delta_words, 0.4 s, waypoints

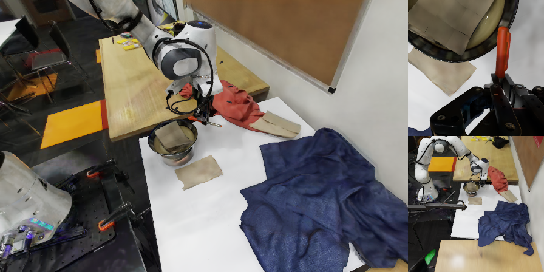R -43 521 597, -5 100 1, 40 1 92, 12. Camera 683, -6 71 70, 100 9 0

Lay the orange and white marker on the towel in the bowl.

R left 92 up 16 near 13 ccw 41 tipleft 3 close 12
